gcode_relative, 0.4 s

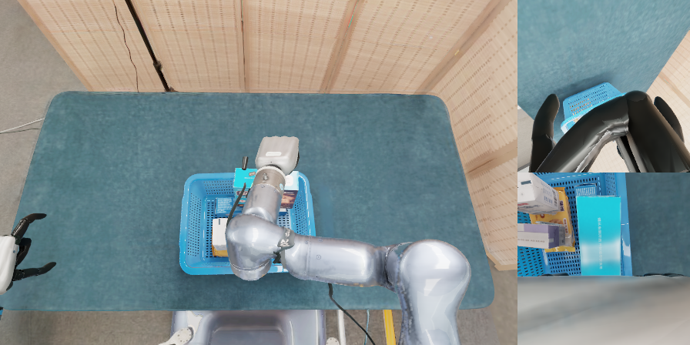R 488 -54 228, -3 18 -98, 100 -5 -4, 82, tips -24 81 131, -33 147 136, -34 78 85, -46 79 69, -62 78 62. L 311 442 209, 47 -52 -71, 87 12 48, 99, tips 27 72 135, 37 157 132, 37 79 83, 48 81 66, 63 82 57. Camera 230 -16 856, 38 -1 -93, 3 -100 2

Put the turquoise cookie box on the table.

T1 G91 G1 X-2.9 Y8.3 Z-9.7 A-1.4 B1.3 C1.2 S88.8
